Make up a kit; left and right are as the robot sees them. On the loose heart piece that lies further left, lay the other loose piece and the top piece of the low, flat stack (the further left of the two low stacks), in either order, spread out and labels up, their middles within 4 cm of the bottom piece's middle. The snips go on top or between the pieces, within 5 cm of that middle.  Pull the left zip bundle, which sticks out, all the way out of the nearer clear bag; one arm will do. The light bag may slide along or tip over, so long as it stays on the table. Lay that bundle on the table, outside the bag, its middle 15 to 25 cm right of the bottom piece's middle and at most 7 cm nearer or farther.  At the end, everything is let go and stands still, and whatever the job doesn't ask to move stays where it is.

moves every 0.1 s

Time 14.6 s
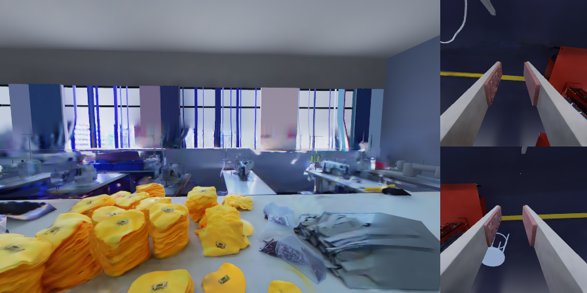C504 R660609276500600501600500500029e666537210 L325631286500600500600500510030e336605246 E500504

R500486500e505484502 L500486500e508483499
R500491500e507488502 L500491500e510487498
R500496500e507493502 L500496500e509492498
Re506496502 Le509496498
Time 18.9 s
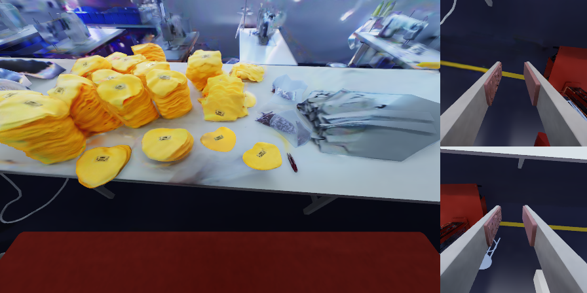C551 R660597270500600501600500500029e666525203 L325619279500600500599500510030e336593239 E500551

B508483511
B507483511
B507482511
B507482511
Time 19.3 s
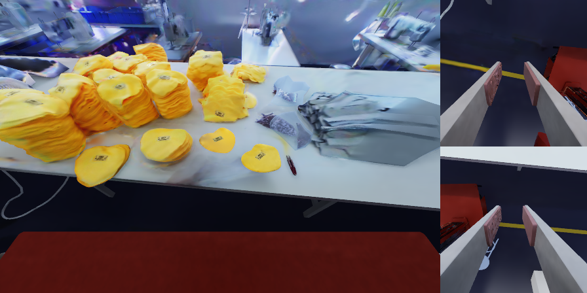C551 R660597270500600501600500500029e666525203 L325619279500600500599500510030e336593239 E500551

B508482511
B508483510
B508483510
B508483510
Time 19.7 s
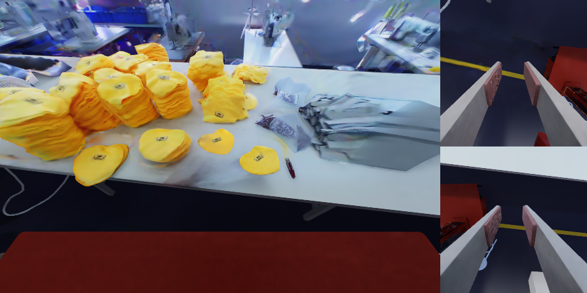C551 R660597270500600501600500500029e666525203 L325619279500600500599500510030e336593239 E500551

B507483511
B507483511
B507483511
B508483511
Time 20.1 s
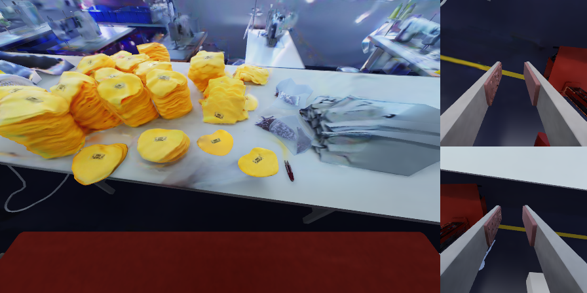C551 R660597270500600501600500500029e666525203 L325619279500600500599500510030e336593239 E500551

B508483511
B508482511
B508482511
B507482511
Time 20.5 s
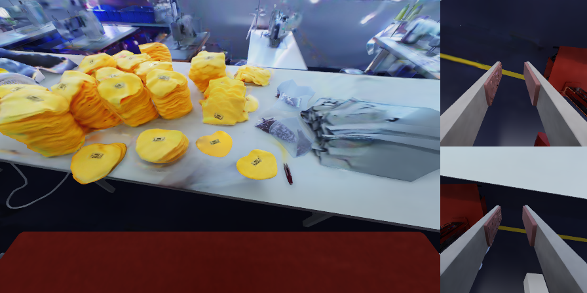C551 R660597270500600501600500500029e666525203 L325619279500600500599500510030e336593239 E500551

B507483511
B507483511
B508483511
B508483510
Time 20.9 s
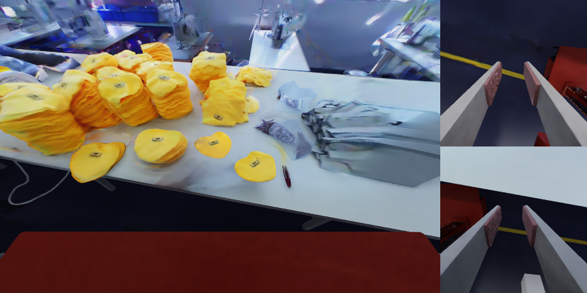C551 R660597270500600501600500500029e666525203 L325619279500600500599500510030e336593239 E500551

B508483510
B507483511
B507483511
B507483511
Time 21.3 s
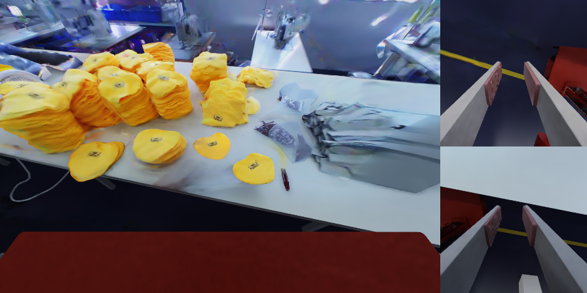C551 R660597270500600501600500500029e666525203 L325619279500600500599500510030e336593239 E500551

B507482510
B508482511
B506487508
B504492504
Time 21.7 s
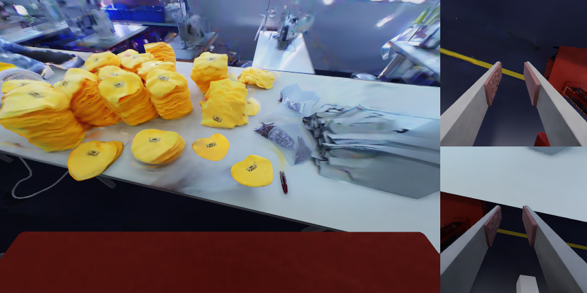C551 R660597270500600501600500500029e666525203 L325619279500600500599500510030e335593239 E500551

hold
hold
hold
hold
R489505525 L510502521504508498500
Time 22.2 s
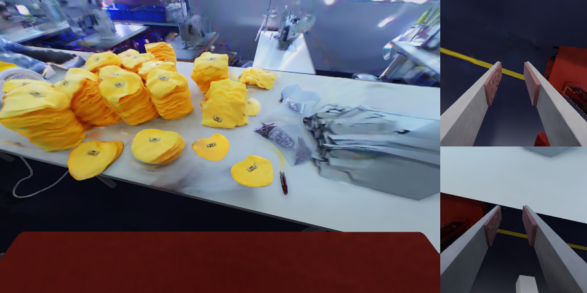C551 R660597270500600501600500500029e666525203 L325619279500600500599500510030e336593239 E500551

R478510550502501500500 L521505541508517497500
R474513556503501500500 L526505546510520497495
R474513555503501500500 L528505546510520496495e498495506
R469513552502501500500e494477558 L531505544509520496500e498495507
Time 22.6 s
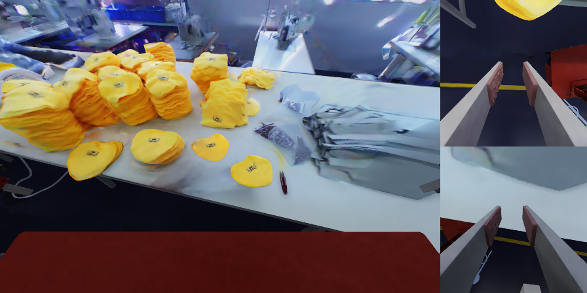C551 R648603296500600506600500497029e668516228 L337622300508599514597495478026e335593243 E500551

R465513549502501500500e488477560 L533505542509519496500
R459514544502501500500 L536505541509519496500
R454513539502501499500 L539505539509520497500
R448512532502501499500 L542505536510520497500
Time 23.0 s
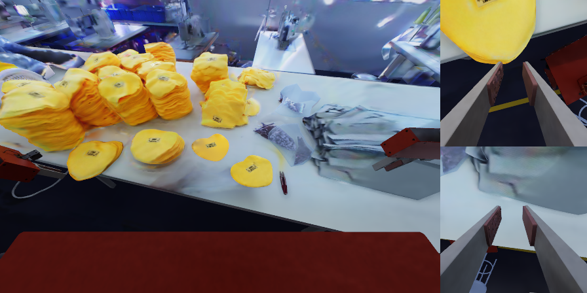C551 R633607314501599510600500495029e661507250 L351624316518596522588495452026e336592247 E500551

R445511528502501499500 L544505534510519496500
R443510523502500499500 L545505532509519496500
R441510519502500500500e463491546 L546505531509520496500e515513523
R440511515503501500500e459493543 L526502517505511498500e512510515
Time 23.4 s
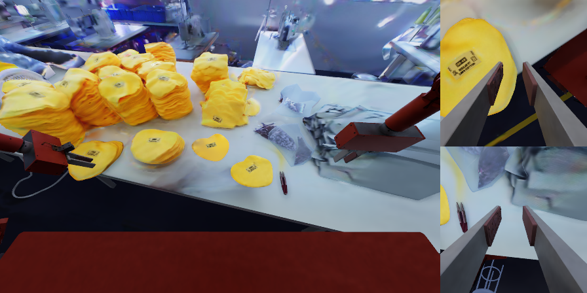C551 R604612325501599515600500491029e643501273 L372627330532590528568499426026e340597255 E500551

R439511512 L506499504
R438511508502500499500
R438512506503501499500
R439513499504500499500
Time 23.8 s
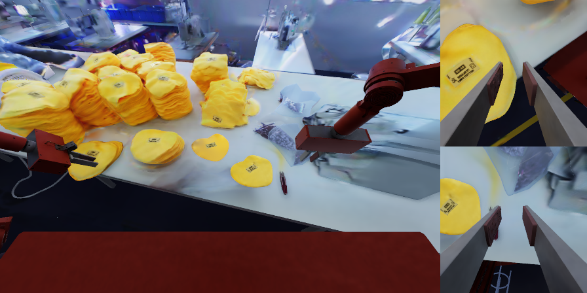C551 R577617329503598519599500489029e619498288 L373627331532590529567499426026e341597256 E500551

R439514493504500499500
R439515490504501499500
R440516489504501499500
R440516494504501499500e440514511
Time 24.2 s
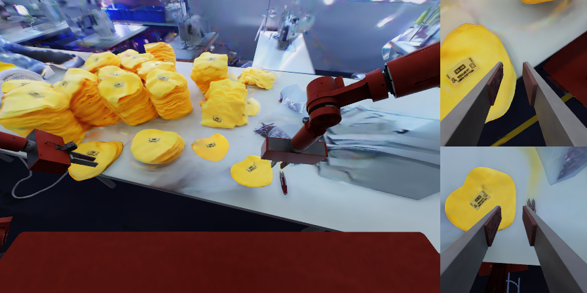C551 R550624325504597525599500486029e591499294 L373627331532590529567499426026e341598256 E500551

R439517500504501499500e445523511
R440517508504501500500 Le504504502
R441516514504501500500 Le504504502
R441517516504501499500e464546516
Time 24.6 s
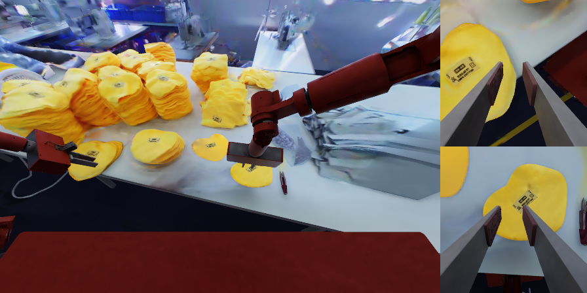C551 R524630330505595532599500484029e570511298 L373627331532590529567499426026e342598257 E500551

R442517518504502499500e482574530
R468510509
R494504499
hold
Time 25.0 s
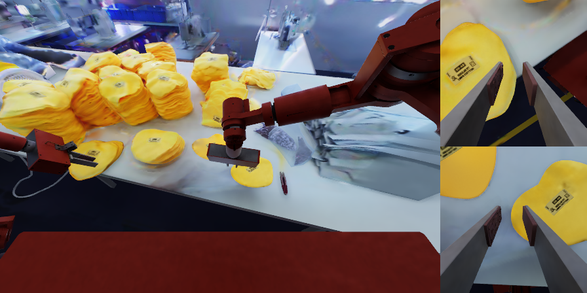C551 R512634333506594534598500483029e566527304 L373627331532590529567500426026e342598257 E500551

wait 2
R501506501
R501513501
R501515501
R501515501e507523509
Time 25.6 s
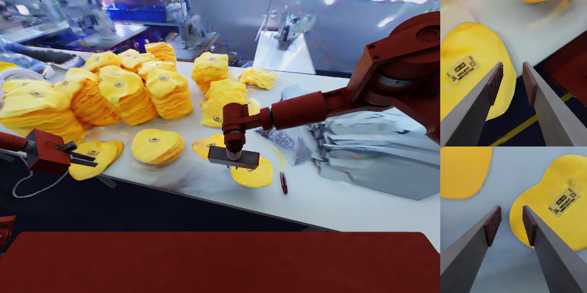C551 R513639334506594534598500482029e565531306 L373627331532590529567500426026e342598257 E500551

R501512501e508523509
R500509500
R499504499
hold
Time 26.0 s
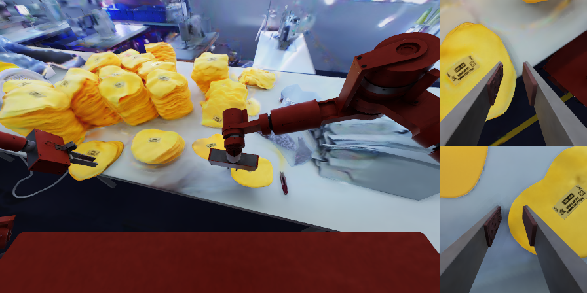C551 R513642334506594534598500482029e567537308 L373627331532590529567500426026e342598257 E500551

R500500500500500500471
R500500500500500500471
R500500499500500500488
R500500500500500500491
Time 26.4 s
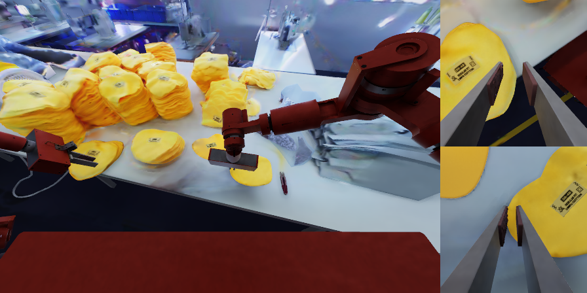C551 R513642335506594534598500482010e567537308 L373627331532590529567500426026e342598257 E500551

R500500500500500500491
R500500500500500500491
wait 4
R487483505500489500506
R475466509501479501500
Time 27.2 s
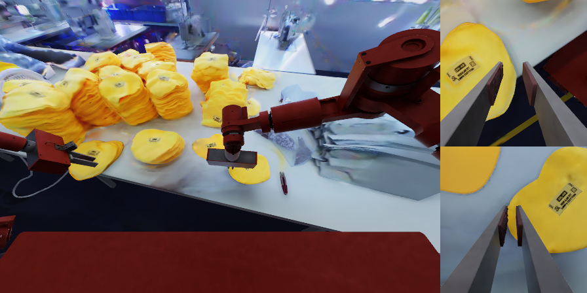C551 R509638335502594535600500494010e568536308 L373627331532590529567500426026e342598257 E500551

R478476509502477501500
R484491507501475501500e516507507
R485497505501475501500e518514509
R484499506501476501500
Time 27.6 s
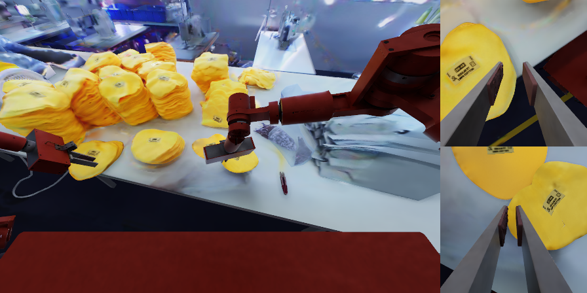C551 R501633338488593535594500533010e573536310 L373627331532590529567500426026e342598257 E500551

R483501506501475501500
R483502506501475501500
R479504507501476501500
R474505509501476501500e499526503
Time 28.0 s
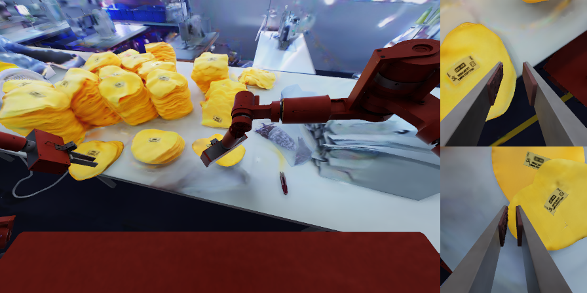C551 R492634342474592529574500567010e575542311 L373627331532590529567500426026e342598257 E500551

R468509511501475501500e489533500
R463514512500476501500
R478508505499487500500
R494502498
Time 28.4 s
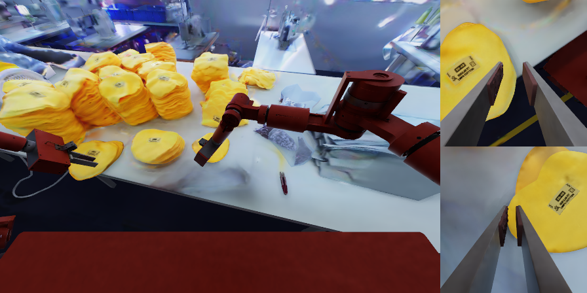C551 R482639345467592521554500584010e570553310 L373627331532590529567500426026e342598257 E500551

hold
hold
hold
hold
R500500500500500500516 L501510500
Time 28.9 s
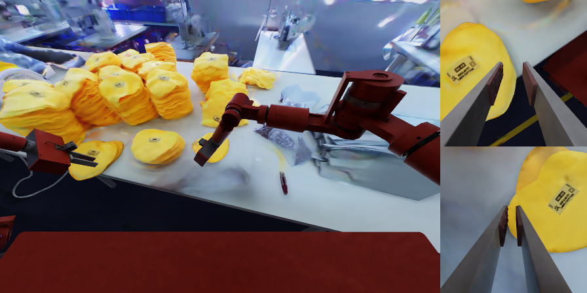C551 R481639345467592521554500584010e570553310 L373627331532590529567500426026e342598257 E500551

R500499500500500500516 L502521500
R504481499500500500511 L503525499
R508463498500500500506 L503525499500501499500
R521464495499506500505 L502518499
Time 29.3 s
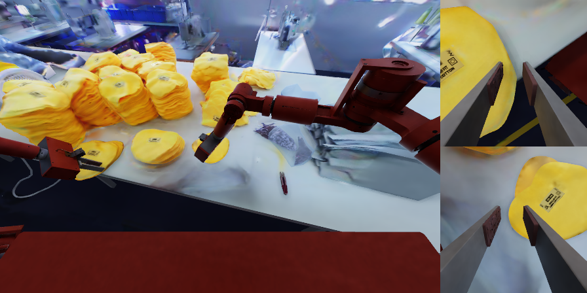C551 R484629344467592521555501583032e574546311 L374637331533590529566500425026e345604253 E500551

R533472491498512499500 L501511499e508509497
R546482488497516498500 L500505500e507507500
R554489484496520498500e539481503
R557492484496521497500e538482500 L500500500500499500475
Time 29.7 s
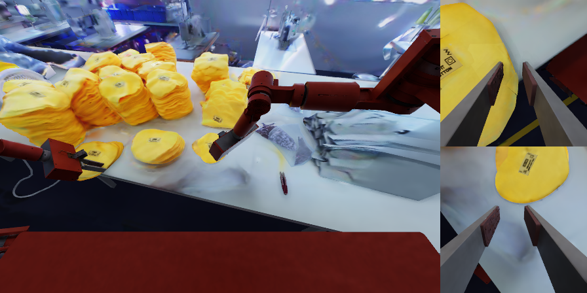C551 R501623338475594523573503568033e587537312 L374639332533590530566500425025e347606253 E500551

R556492484496521497500 L500500499500499500475
R556491483496521498500 L500500499500500500491
R557492483496521498500 L500500500500500500493
R556492484496521498500 L500500500500500500493
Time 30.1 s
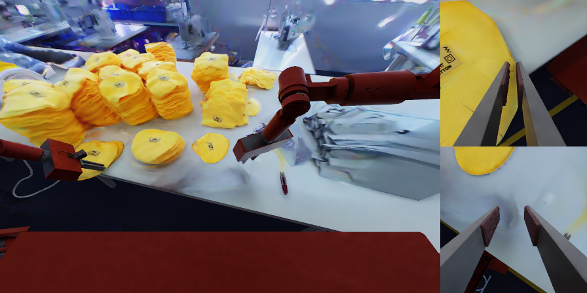C551 R526619330485596523591504541033e602529310 L373639332533590530567501426008e347606253 E500551

R556492483496521498500 L500500500500500500493
R531495491497511498500
R507498499
hold
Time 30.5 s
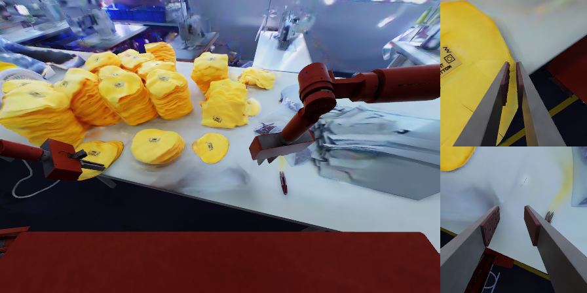C551 R540617326492597521597503523033e611524308 L373639332533590530567501426008e347606253 E500551

hold
hold
L499494502500500500506
L498488503
L497479506
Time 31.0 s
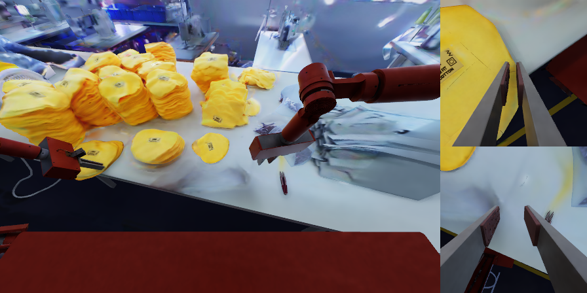C551 R540617326492597521597503523033e611524308 L373636332533590529567500426008e346604255 E500551

L496471510
L494461515
L492453518
L490445525e494462538
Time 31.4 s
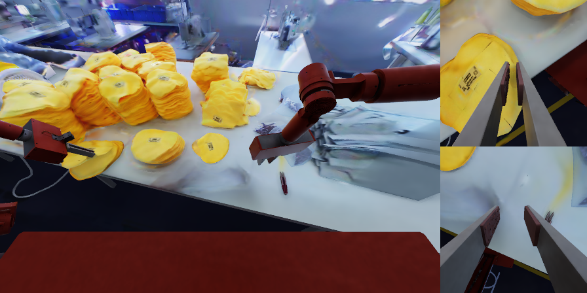C551 R540617326492597521597503523033e611524308 L371621337533590529567500426008e342594264 E500551

L488441530e497455541
L488442533
L489444535
L498448535
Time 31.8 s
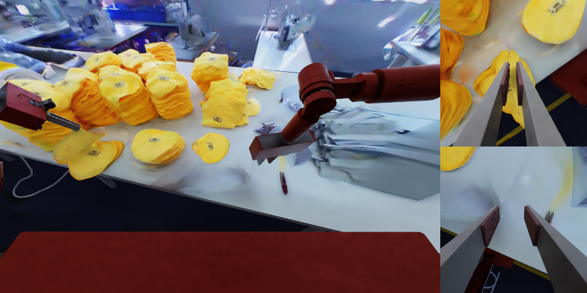C551 R540617326492597521597503523033e611524308 L365595353533590529567499426008e343572282 E500551

L506451535501501500500
L519459532501502500500
L530464528501502500500
L544472523500503500500
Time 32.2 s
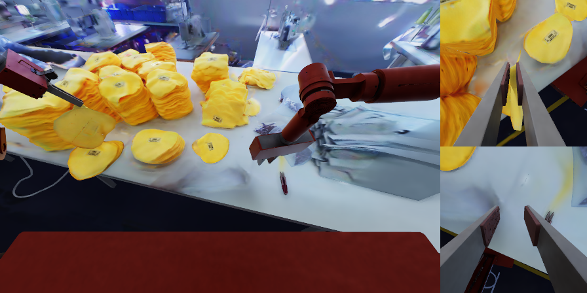C551 R540617326492597521597503523033e611524308 L375579366534590528565499424008e353556296 E500551

L554479519500503500500
L562486517501503500500e541495527
L566490516501503500500e560506533
L569495515
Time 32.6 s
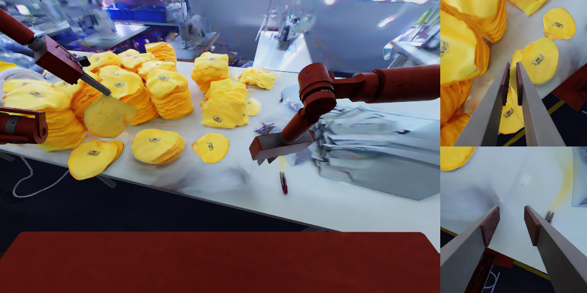C551 R540617326492597521597503523033e611524308 L402574373535590526562500421008e372554308 E500551

L570499515500502500500
L570500516500503500500e550494514
L569498516500503500500e550489511
L569498514
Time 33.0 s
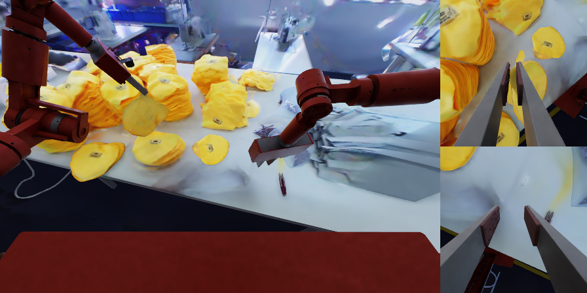C551 R540620326492597521597503523033e611526308 L428578379535590525559499419008e392556314 E500551

R500503500 L568500515500502500500
R500503500 L565505514500503500500
R500502500 L561510513
R500505500 L556519512
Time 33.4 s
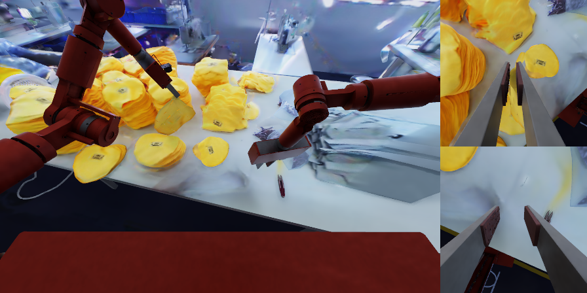C551 R540623326492597521597503523033e610528309 L456585385536590525557500418008e413556315 E500551

R500506500 L551524511499502501500
R500504500 L542526506
R500502500 L535527503
L530527495
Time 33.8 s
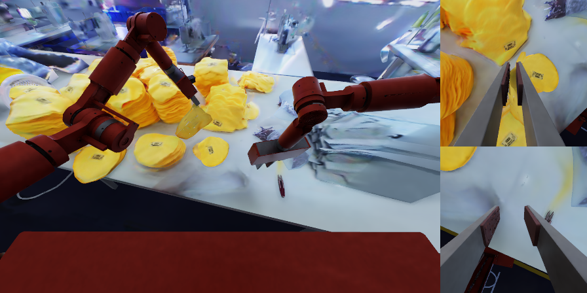C551 R540624326492597521597503523033e610528309 L476598388536590524556500417008e425557313 E500551

L527525487
L524522478e498533497
L522518472e493535497
L522520466
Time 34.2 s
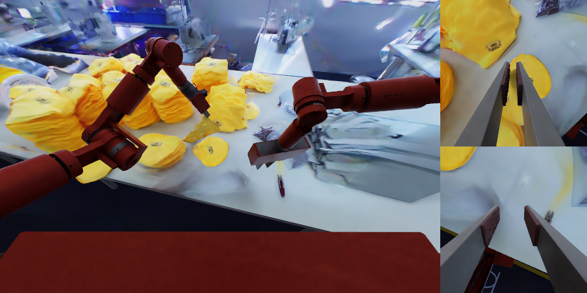C551 R540625326492597521597503523033e610528309 L486607378536590524556500417008e426570311 E500551

L522523462
L522529461
L521534462e490534490
L519540464e484530491
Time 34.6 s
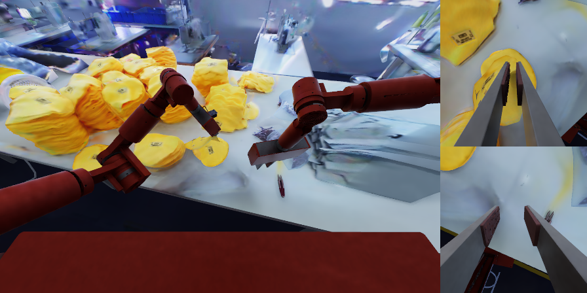C551 R540625326492597521597503523033e610528309 L496620362535590524556500417008e426586305 E500551

L516544468
L515542471
L515538474e494523487
L512532479e493516491
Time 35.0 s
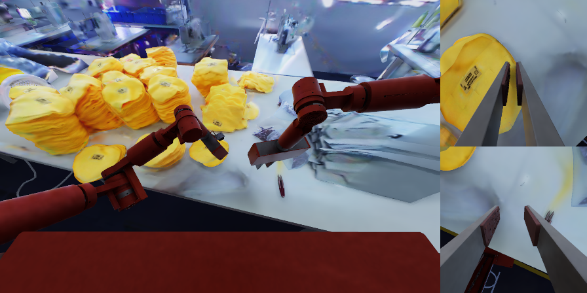C551 R540625326492597521597503523033e610528309 L502638350535591524556500417007e424598300 E500551

L509526483
L507518488
L506512491
L503505495
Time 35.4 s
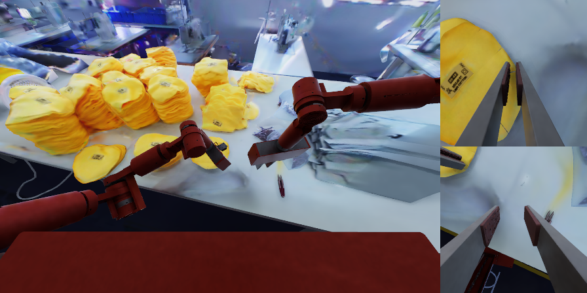C551 R540625326492597521597503523033e610528309 L504646345535591524556500417007e424603296 E500551

hold
hold
hold
hold
R516508495499508500500 L501499500500500500517
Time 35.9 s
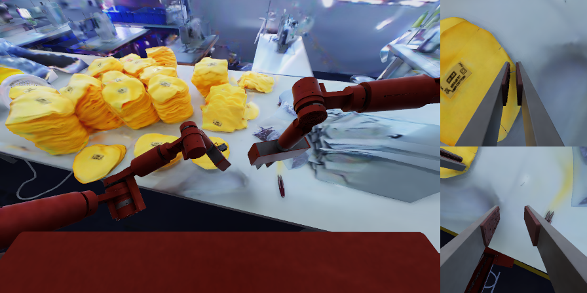C551 R541625325492597521598503521033e611529309 L504646345535591524556500417013e424603296 E500551

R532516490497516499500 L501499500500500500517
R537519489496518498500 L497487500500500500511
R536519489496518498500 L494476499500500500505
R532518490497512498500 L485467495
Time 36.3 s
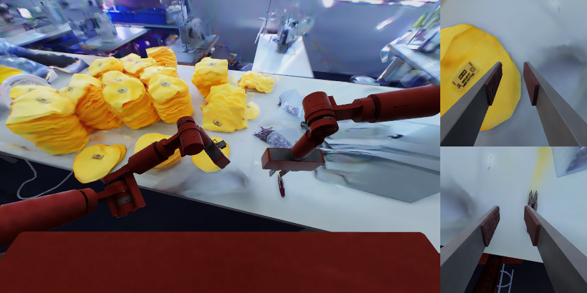C551 R556634321499599517600501495033e618531308 L502639344535590524556500417029e423601298 E500551

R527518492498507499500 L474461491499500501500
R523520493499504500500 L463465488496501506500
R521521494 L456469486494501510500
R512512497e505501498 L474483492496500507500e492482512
